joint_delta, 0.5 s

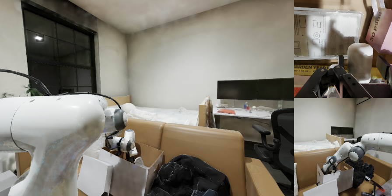R joints 25 90 -7 -53 17 146 92, 669 246 44, 5 5 -100, 98 18 5, 55. Camera -121 -304 721, 90 44 -8, 44 -90 -1

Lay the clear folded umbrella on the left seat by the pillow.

R500495500490499502499496
